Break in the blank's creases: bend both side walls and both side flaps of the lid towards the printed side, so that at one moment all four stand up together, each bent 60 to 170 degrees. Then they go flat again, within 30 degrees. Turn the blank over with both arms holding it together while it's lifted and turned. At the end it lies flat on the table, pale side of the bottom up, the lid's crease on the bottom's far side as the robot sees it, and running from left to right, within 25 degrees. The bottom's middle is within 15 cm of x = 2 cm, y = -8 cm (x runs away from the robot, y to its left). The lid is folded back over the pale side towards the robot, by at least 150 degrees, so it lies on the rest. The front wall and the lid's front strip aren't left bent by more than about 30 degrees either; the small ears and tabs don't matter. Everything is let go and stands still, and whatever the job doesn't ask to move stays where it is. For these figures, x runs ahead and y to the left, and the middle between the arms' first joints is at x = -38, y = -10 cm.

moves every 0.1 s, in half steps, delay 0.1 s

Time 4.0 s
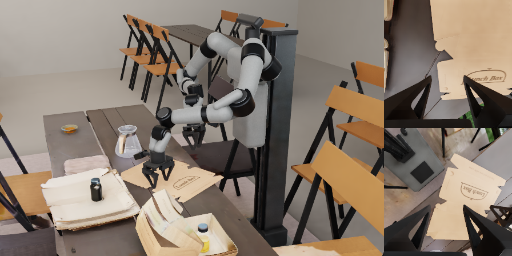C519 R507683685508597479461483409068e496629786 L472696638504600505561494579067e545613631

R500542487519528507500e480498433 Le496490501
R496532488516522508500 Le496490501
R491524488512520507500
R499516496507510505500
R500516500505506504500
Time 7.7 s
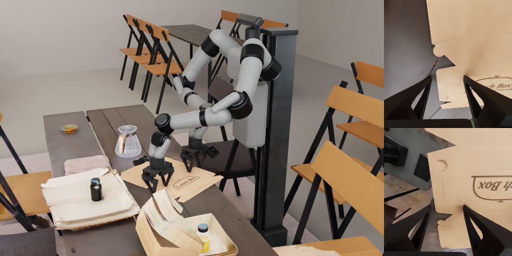C519 R505702683496600496438495422068e494631767 L471702639504600505561494579066e544616633

R501506498 L501510498
R499506497 L503510499
R501506498 L503510499
R501506498 L503510499
R501506498 L503510499
R501506498 L503510499
R501506498 L503510499
R501506498 L503510499
R501506498 L503510499
R501506498 L503510499
R501506498 L503510499
R501506498 L503510499
R501506498 L503510499
R501504498 L507506509
R500504500 L515502518
L521502525
L521500523
R503502497 L523504513
R503502497 L525504513
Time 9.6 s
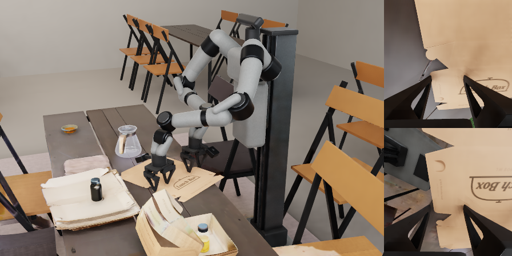C519 R505702683496600496438495422068e494631767 L473702644503600504561495579067e545617632

R501502496 L518502509
R501502496 L511502500
R501502496 L508502496
R501502496 L508500496
R501502496 L509492499
R503502497 L508486501
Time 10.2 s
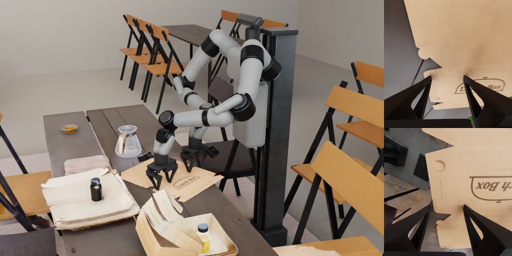C519 R505702683496600496438495422068e494631767 L475701645503600505561494579067e546617632

R503504499 L509484503
R501504498 L510480502
R501502496 L506478500e502476494
R501502496 L507480498e500474494
R501502496 L505478498
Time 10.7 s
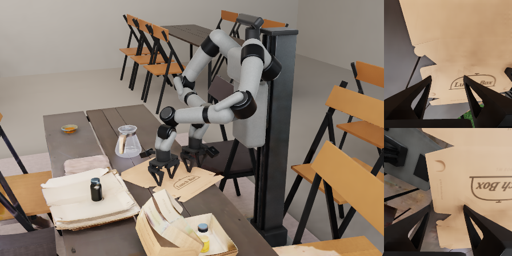C519 R505702683496600496438495422068e494631767 L476698648504600506561493579067e547614631

R503502497 L507478498
R503502497 L497480486
R501502496 L479482469
R501502496 L476500461
R502502494 L479518469
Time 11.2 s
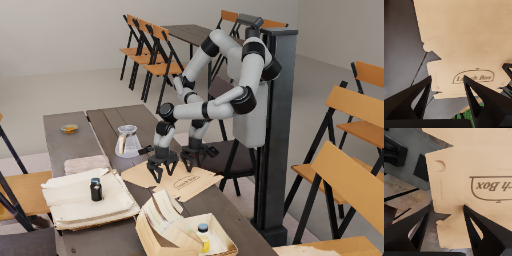C519 R505702683496600496438495422068e494631767 L473694641503600504560495580067e546611631

R504502495 L492536493
R503502497 L501546503
L512538515
L516520521
R501502496 L512498515497500501479
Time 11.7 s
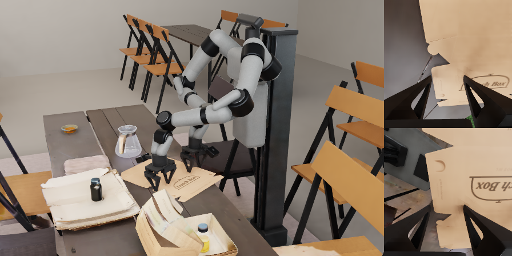C519 R505702683496600496438495422068e494631767 L473701642504600504561495579067e545613632

R501502496 L509488510497500501479
R501502496 L518496509497498501489
R503502497 L524504517
R501502496 L524516522e507506498
R501502496 L520520514e504504499
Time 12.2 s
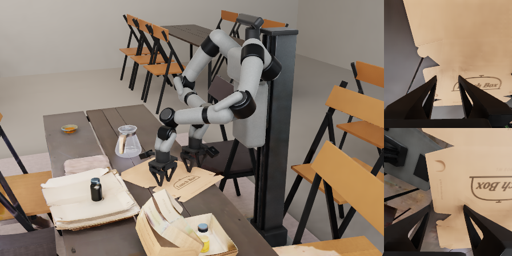C519 R505702683496600496438495422068e494631767 L476701648502600503561496579045e546615631

L517518506
R501502496 L509510503
R498502493 L506506500
R495500490 L506506502
R491500488 L508506503
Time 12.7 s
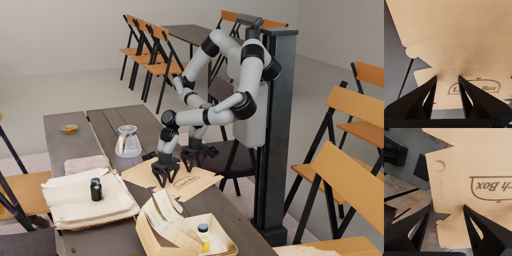C519 R505702683497600496438495421069e494631766 L478702649502600502561497579045e547615631

R487500484 L508506503
R489498483 L506506502
R488496485 L506504502e498492499
R488494485 L506504500e498490499
R490494488 L506502500
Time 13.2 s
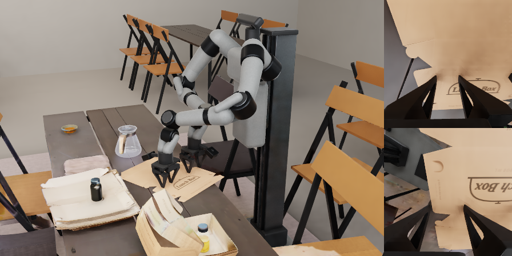C519 R504702682498600497438496421069e494631766 L478702649502600502561497580045e546615631

R491486488 L503502499
R493480489 L503502499
R494474487
R493470485 L504502501
R494468483 L504502501
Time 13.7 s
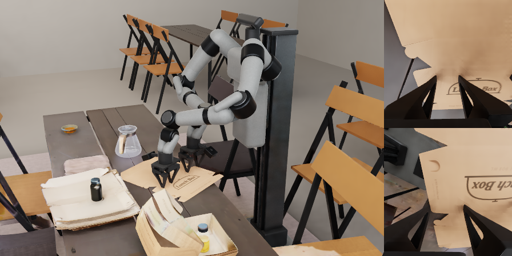C519 R503700682497600498439496421069e493629765 L478702649502600502561497580045e546614631

R493466485 L504502501
R490466481e487476489
R489466479e488474487 Le496488501
R506472500 Le496488501
R523476523
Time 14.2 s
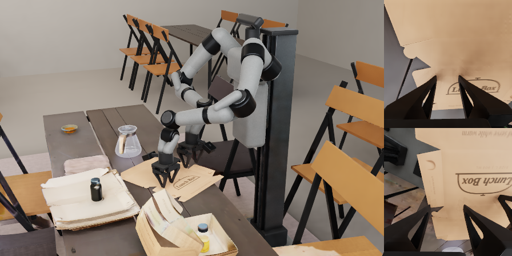C519 R503693680496600495438494422069e491626764 L478702649502600503561497579045e546613631

R533498531
R522522532
R510536514
R507546505
R493532491
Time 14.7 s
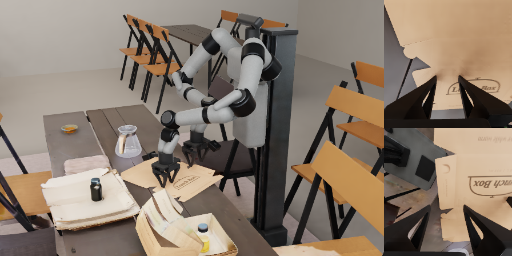C519 R506699685496600495438494422069e492627767 L478702649502600503561497579045e546613631

R488512481
R489490477499500497478
R496480482499500496478
R503488492504500495471 L495494492e493482502
R497492490503500497483 L492490486e491478501
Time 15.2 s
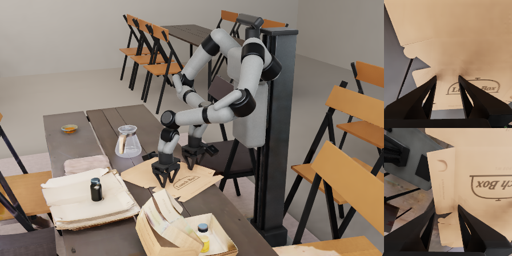C519 R505700684499600499438498422032e492628765 L478702648502600503560496580045e546612631

R493494489501500498491 L490488488
R493494491501500498492 L486488491499502504500
R496496494501500498491 L483486489496502505500
R498496495501500498494 L483488489496502505500
R498498495 L481488487496500505500
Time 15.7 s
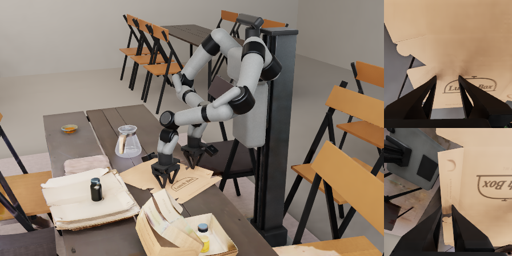C519 R504700683499600499438499422018e492628764 L478702646503600502560497580045e545611632

L481488487496500505500
L480486486495500507500
L480486486495500507500
R503500499501500498482e496492494 L479486488496500505460
R503502499501500498482e496492494 L481486489496500505460
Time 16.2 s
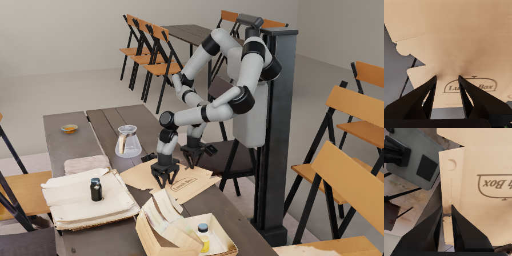C519 R504699682500600499438499422014e492628764 L477702644503600500560498580031e545610632

R499504502503500499488 L484488496498502506469
R499508504502500501490 L485486501500502506489
R498508506502500501491 L484488498
R500508506503500499491 L485488499
R500508506 L490492498
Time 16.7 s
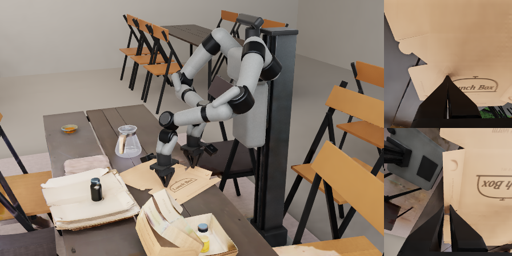C519 R504699681500600499438499421010e491627763 L476702644502600500560499580000e544610632

R500506506 L492492497
R501506504 L496496501
R501506504 L496498499
R501506504
R501506504
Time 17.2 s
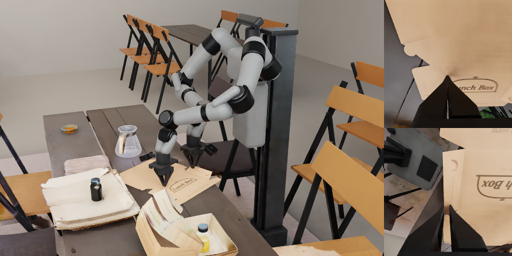C519 R504699681500600499438499421010e491627763 L475701644500600500561500579000e544610632

R501506504
R500508506
R500508506
R500508506
R502506507
R501506504
R502506505
R501506504
R498506499500500500514 L500506500
R494506493502500501509 L500512500
R495506496503500499508 L501516503
R503496492 L502514501
R504496495 L502516505
R503496497 L502516507
